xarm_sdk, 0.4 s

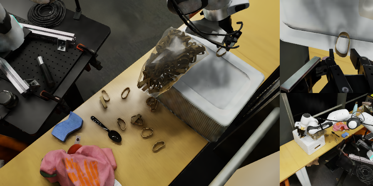R 826 322 186, 37 12 -92, -92 21 -34, 36. Camera 821 -320 900, -21 40 -89, 87 49 1
arm.set_servo_cartesian([826.0, 321.6, 186.0, -159.6, 11.1, -98.9])
arm.set_gripper_position(342)

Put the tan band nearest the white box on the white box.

arm.set_servo_cartesian([815.1, 317.9, 205.7, -159.7, 11.2, -98.9])
arm.set_gripper_position(337)
